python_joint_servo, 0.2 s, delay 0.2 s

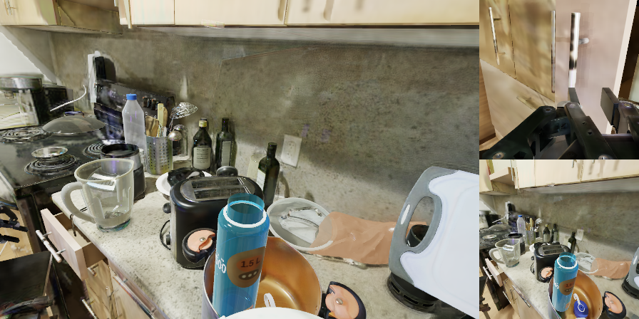R joints 49 19 38 -156 -100 127 -113, 122 360 131, 67 19 -72, 67 29 69, 30. Camera 367 -413 658, 50 77 -39, 86 -51 9
arm.servo_j([0.858, 0.334, 0.660, -2.723, -1.742, 2.211, -1.974])
arm.gripper.move(0.030)

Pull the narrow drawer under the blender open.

arm.servo_j([0.853, 0.320, 0.664, -2.728, -1.738, 2.218, -1.979])
